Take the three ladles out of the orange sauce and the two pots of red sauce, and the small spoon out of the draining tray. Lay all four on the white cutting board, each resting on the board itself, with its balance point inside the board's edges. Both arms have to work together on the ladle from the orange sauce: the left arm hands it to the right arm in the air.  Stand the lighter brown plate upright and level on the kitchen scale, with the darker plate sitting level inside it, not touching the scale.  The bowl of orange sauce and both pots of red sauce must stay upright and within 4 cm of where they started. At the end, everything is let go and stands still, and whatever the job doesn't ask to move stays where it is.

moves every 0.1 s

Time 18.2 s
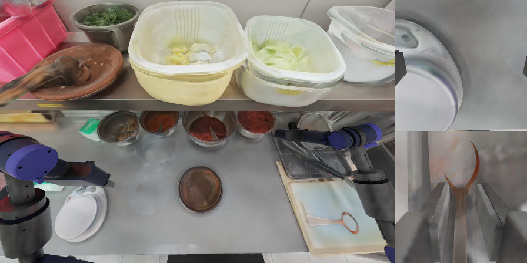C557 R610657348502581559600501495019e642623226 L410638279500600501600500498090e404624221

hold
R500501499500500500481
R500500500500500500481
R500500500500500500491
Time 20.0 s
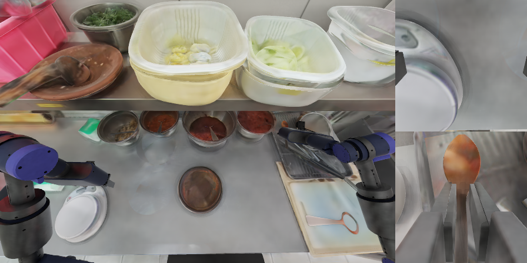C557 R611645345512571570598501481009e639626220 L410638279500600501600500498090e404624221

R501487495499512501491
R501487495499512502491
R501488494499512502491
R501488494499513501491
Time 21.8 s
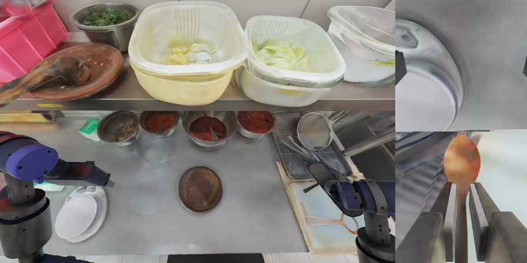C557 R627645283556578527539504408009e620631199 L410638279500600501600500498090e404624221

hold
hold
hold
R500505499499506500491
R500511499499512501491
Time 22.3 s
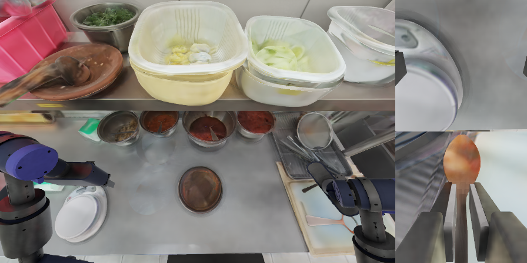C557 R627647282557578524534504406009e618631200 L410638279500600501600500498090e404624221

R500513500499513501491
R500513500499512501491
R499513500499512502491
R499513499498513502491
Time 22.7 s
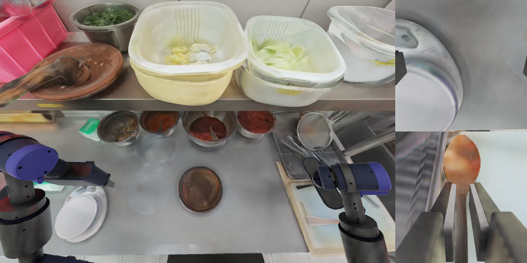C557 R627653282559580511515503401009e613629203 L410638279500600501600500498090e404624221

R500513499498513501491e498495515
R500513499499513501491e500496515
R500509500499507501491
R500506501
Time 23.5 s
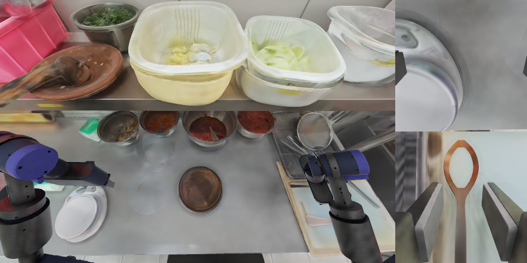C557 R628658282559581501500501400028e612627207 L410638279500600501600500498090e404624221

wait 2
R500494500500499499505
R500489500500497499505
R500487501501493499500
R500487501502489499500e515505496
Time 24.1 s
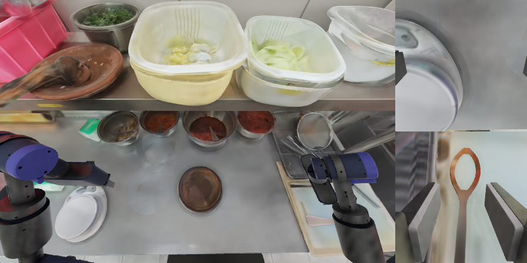C557 R627653282559580507508503400033e614628207 L410638279500600501600500498090e404624221

R500487501502487499500e518506495
R501487501501487498500
R501487500501488498500
R500487500502488499500
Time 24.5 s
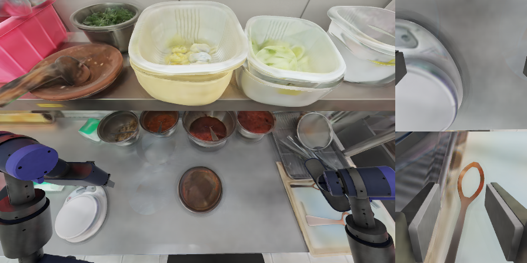C557 R627648282558579520527504404033e620630205 L410638279500600501600500498090e404624221

R500487501502487499500
R501487501501487498500
R501493500501493499500
hold
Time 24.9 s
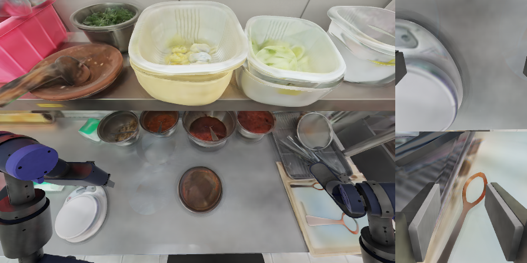C557 R627643282556577529541505409033e624632202 L410638279500600501600500498090e404624221

hold
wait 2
R485498510499495500500e491498505
R446490534499480501500e471491515
R400476556499464502500e450482524
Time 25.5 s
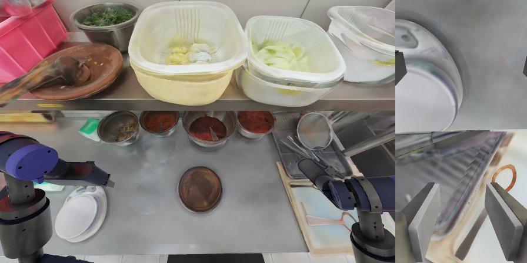C557 R612641292549578539559503419033e616629206 L410638279500600501600500498090e404624221

R367460563501455501500e437473528
R356447554505454498500e436467525
R372445537507460497500e447468518
R415460518506474498500e466478510
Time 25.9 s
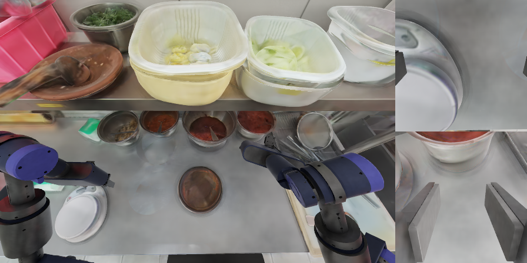C557 R557621312518574565595504469033e593617215 L410638279500600501600500498090e404624221

R467483505503491500500e487491503
R494497501
hold
hold
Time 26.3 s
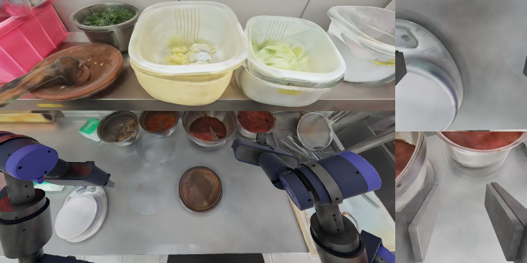C557 R552618313515573567597504474033e590615216 L410638279500600501600500498090e404624221

hold
R491500505501496499500e498498501
R468499517503489498500e494494503
R444499527505482497500e489490506
R431499528506478497500e486488507
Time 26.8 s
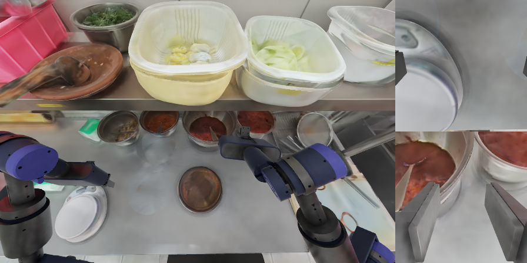C557 R536619322504569572600502493033e588613218 L410638279500600501600500498090e404624221

R435498522506480498500e488489506
R456499513504487499500e492492504
R483500504502495499500e497497501
R497500500
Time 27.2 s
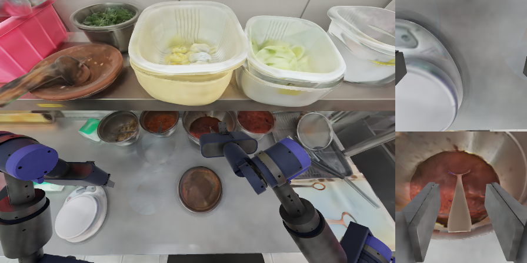C557 R520618326493565575600500509033e585610220 L410638279500600501600500498090e404624221

hold
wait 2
R499504503499500500500
R499508506498499500500
R499509507e512498519
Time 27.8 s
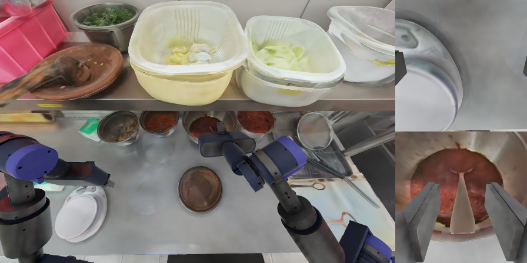C557 R519620327493566575599500510033e585610220 L410638279500600501600500498090e404624221

R499510506498500499500e515497523
R501510508
R501509508499500499500
R498509506498499500500e508495515
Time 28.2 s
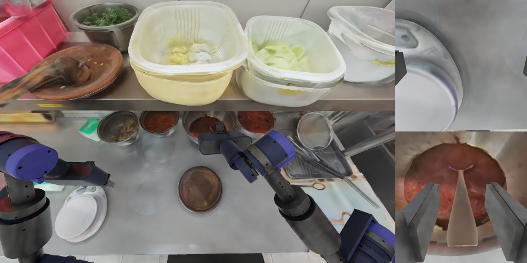C557 R519625330493568573599499510033e588608226 L410638279500600501600500498090e404624221

R499509507498499500500e510494518
R501509509498500499500
R500510508
R499509507499500500500
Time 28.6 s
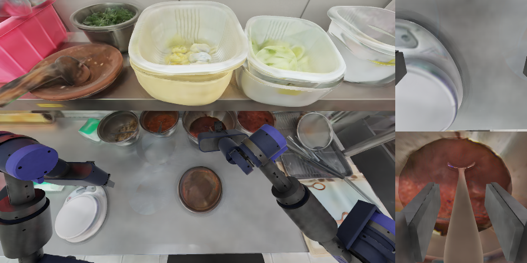C557 R519629333493570571599498511033e591606232 L410638279500600501600500498090e404624221

R499510506498500499500e505494512
R499509507498500499500e505493514
R499508508498499499500
R499510507
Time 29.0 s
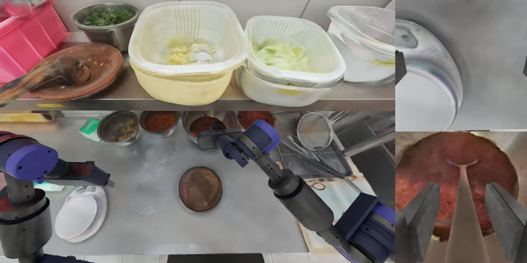C557 R518634336494573568599498512033e592604236 L410638279500600501600500498090e404624221

R500510507498500500500
R500510506
R499509505498500500500
R499508504e503495507
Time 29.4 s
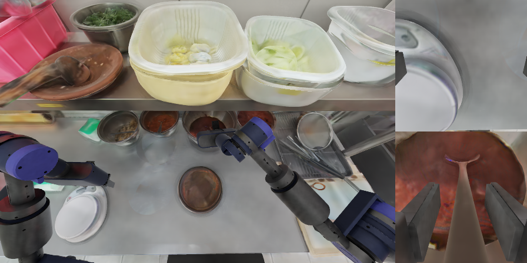C557 R518638338494574567599498512033e591603237 L410638279500600501600500498090e404624221

R499506503e503496507
R501504503
R501503502499500500500
R500502501499500500467
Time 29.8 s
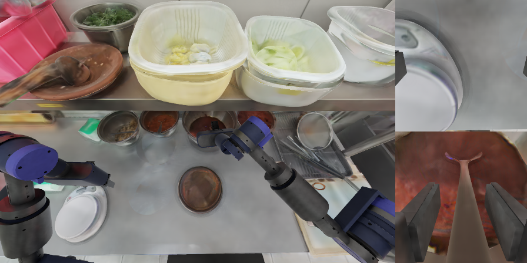C557 R518640339494575566599498512026e592602239 L410638279500600501600500498090e404624221

R500500501500500500467
R500500500500500500480
R500500500500500500480
R500500500500500500481
R500494500504500500490
R500489500508500501490
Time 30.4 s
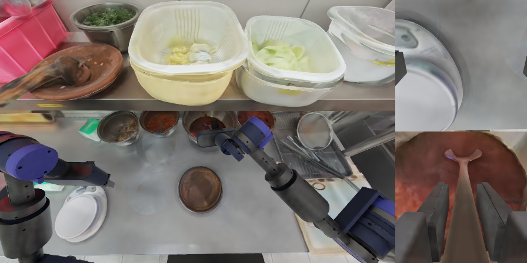C557 R518638340493572569599498512020e593603238 L410638279500600501600500498090e404624221

R500488500509500501490
R501488500509500500490
R501488498508500501490
R501489497508500501490
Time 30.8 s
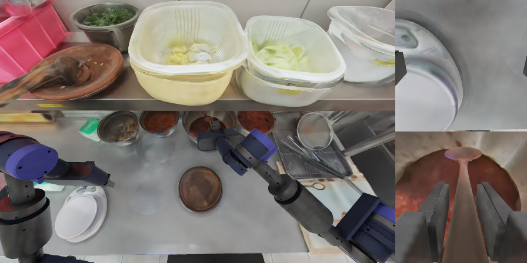C557 R518632339492563577599498512020e596607236 L410638279500600501600500498090e404624221

R501489497508500500490e511506500
R501489496508500500490e511505501
R501488497508500501490
R500487497508500501490
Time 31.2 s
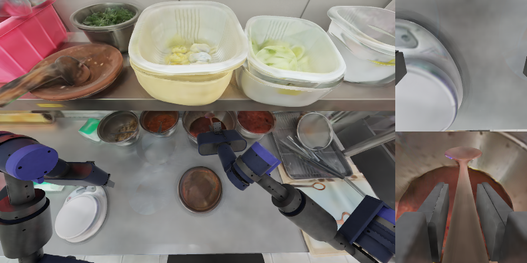C557 R518627338492553585599497511020e600610235 L410638279500600501600500498090e404624221

R501489496508500501490
R501489496508500501490
R501489496508500500490
R500488496508500500490e508502503
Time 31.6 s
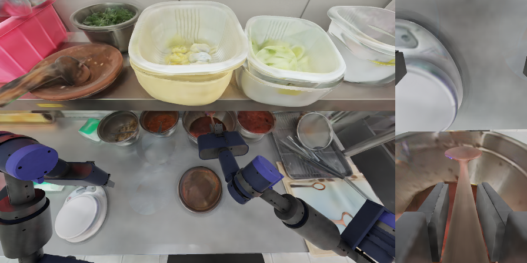C557 R518622336491543590599497511020e602613233 L410638279500600501600500498090e404624221

R500488496507500501490e509501504
R501488496508500501490
R501494498505500500490
hold
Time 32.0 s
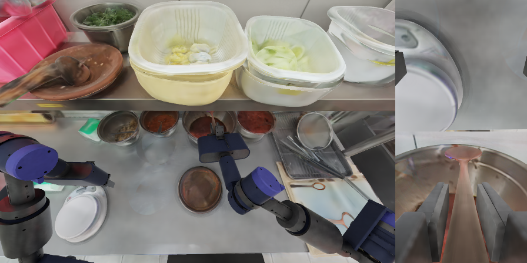C557 R518618335491534594599497511020e605614233 L410638279500600501600500498090e404624221

hold
hold
R503499494500501500490e500502497
R510499477500504499490e499508487
R520499455500507498490e499515475
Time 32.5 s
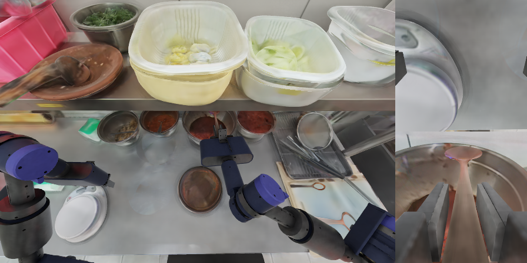C557 R521618331494534594600496508020e605615231 L410638279500600501600500498090e404624221

R531497437499511498490e499520465
R541494425498514500490e499521458
R549493419497515502490e500521454
R554495420495516504490e501518454
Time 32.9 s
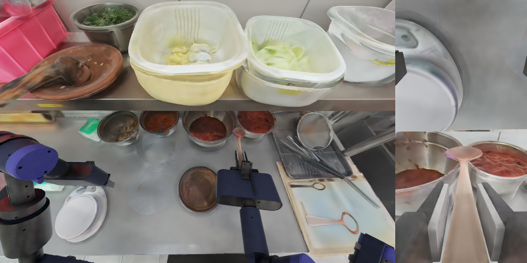C557 R541614296515537592599497485020e605625212 L410638279500600501600500498090e404624221

R551496427494516505490e500514459
R541499442494513505490e500509467
R525502464496507504490e501506479
R509501487499503501490e501502492
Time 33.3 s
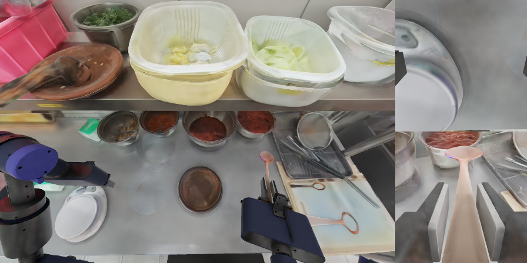C557 R556613276526544586595502470020e605628200 L410638279500600501600500498090e404624221

R502500498
hold
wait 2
R510507499499503501490e503502496
R537526496496514503490e511506485
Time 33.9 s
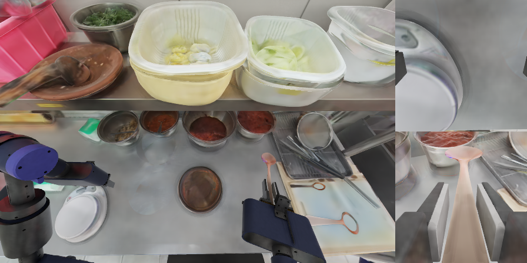C557 R560616275531545584594502465020e607629197 L410638279500600501600500498090e404624221

R570547489494527504490e518511471
R597560476495536502490e527513459
R614564459496541499490e533512451
R620558443499543495490e535508448
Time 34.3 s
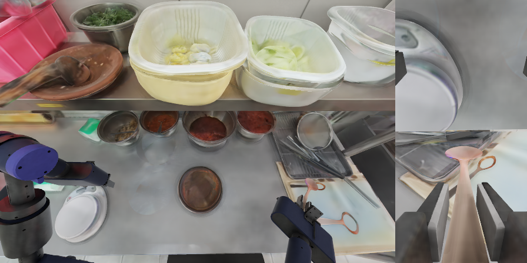C557 R603640262569550553560502420020e617633181 L410638279500600501600500498090e404624221

R615546432501541490490e534504448
R599530432503534488490e530500454
R575517442504525488490e525498463
R544507464502515492490e515498478
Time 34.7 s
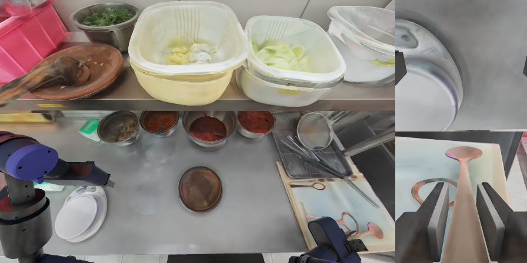C557 R641652236592535517518501402020e629634164 L410638279500600501600500498090e404624221

R516502486500505497490e505499492
R502501497
R500500500
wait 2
R501505499500505500490
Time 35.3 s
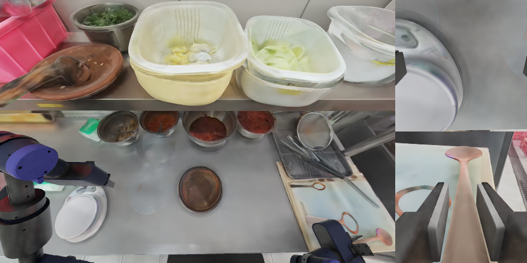C557 R643652234593533514514501401020e629634163 L410638279500600501600500498090e404624221

R501510499500510500490
R500510500500509500490
R499509500500508500490
R500507500500505500490
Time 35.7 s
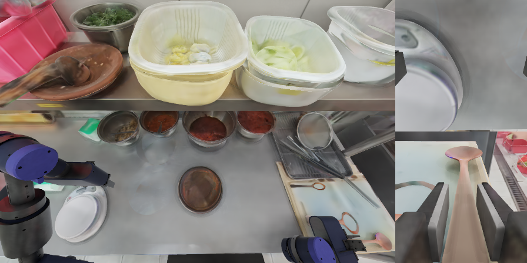C557 R644656234594533503503501400020e625634167 L410638279500600501600500498090e404624221

R500505501e504501506
R500502500500500500520e506501504
R500500501500499500520
R500500501500500500512
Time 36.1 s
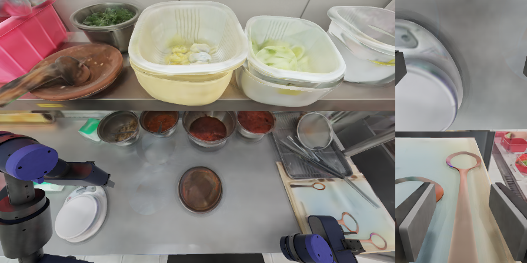C557 R643657234594533501501501400039e626634169 L410638279500600501600500498090e404624221

hold
hold
hold
R499495500500500500524
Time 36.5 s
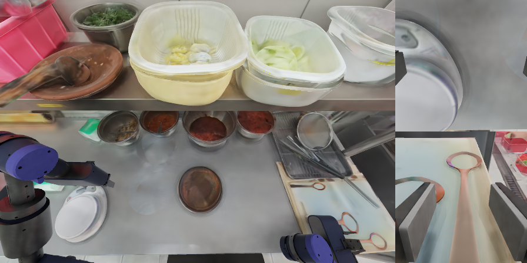C557 R643657234594533501501501400047e626634169 L410638279500600501600500498090e404624221

R500491500500500500524
R500489500500500500508
R500489500
R500490500
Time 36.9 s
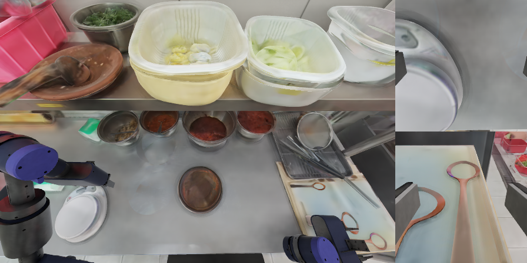C557 R643653234594533501501501400064e626634169 L410638279500600501600500498090e404624221

R500490500
R500489500
R500489500
R500494500
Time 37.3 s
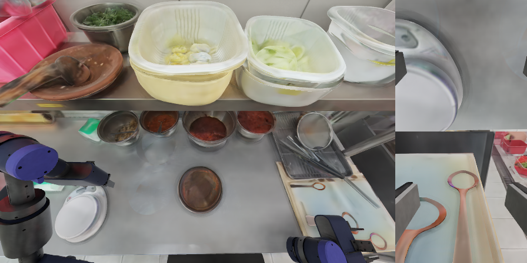C557 R643648234594533501501501400064e626634170 L410638279500600501600500498090e404624222

hold
hold
hold
L502500505501499501500e500499501
L506500520506496503500e500498503
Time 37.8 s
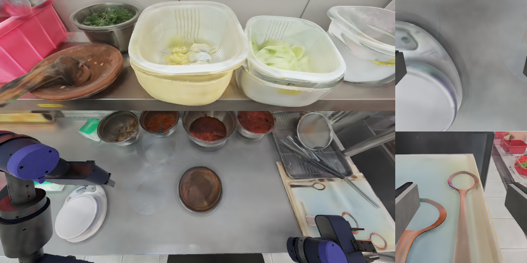C557 R643648234594533501501501400064e626634170 L411638281499600503600501500090e404623222

L512498538512493506500e500496506
L518496552517491508500e500494509
L526493563521491508500e501493511
L533488569525492507500e501492513
